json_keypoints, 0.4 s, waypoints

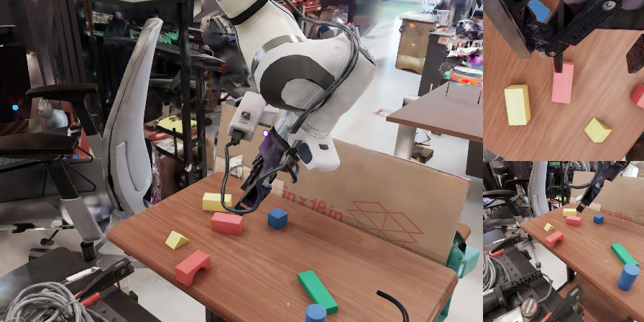R 570 73 103, -22 49 -85, -85 -51 -7, 68. Camera 52 -398 546, 66 60 -46, 67 -74 0
{"arm": {"points": [596.7, 14.8, 204.8, 607.9, 95.8, 106.6, 532.7, 50.6, 100.1]}}

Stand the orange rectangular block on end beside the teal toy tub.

{"arm": {"points": [623.2, 34.4, 172.8, 632.2, 115.4, 74.3, 553.2, 76.3, 74.3]}}
